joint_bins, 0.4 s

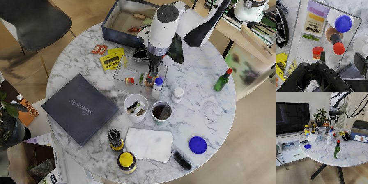R joints -2 39 -1 -83 -5 128 42, 739 -47 223, 6 -9 -99, 66 75 -2, 56. Camera 1135 309 1049, -30 -34 -89, -74 67 0

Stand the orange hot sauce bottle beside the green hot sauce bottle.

130 128 125 127 131 129 126 159
